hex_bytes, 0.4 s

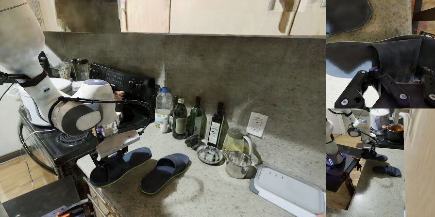R -183 470 492, 4 100 7, -77 8 -63, 63. Camera 574, 1 41 91, 100 -3 0

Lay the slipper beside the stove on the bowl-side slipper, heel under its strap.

83B81C7C280F7F97F3B9B
